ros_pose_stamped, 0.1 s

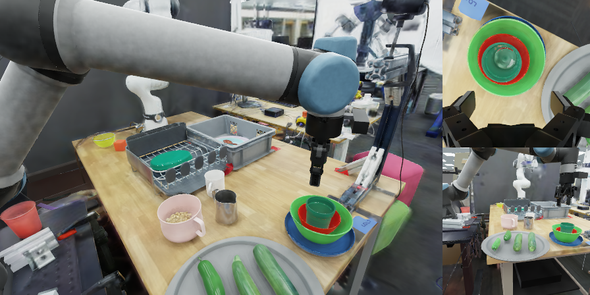R 718 -326 205, 0 1 -100, -91 -42 0, 85. Camera 255 -545 506, 56 71 -42, 77 -64 -6
pose: {position: {x: 0.7183, y: -0.3264, z: 0.2047}, orientation: {x: -0.843, y: 0.538, z: 0.001, w: 0.002}}
gripper: {position: 0.0849}

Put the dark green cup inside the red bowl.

finished: true
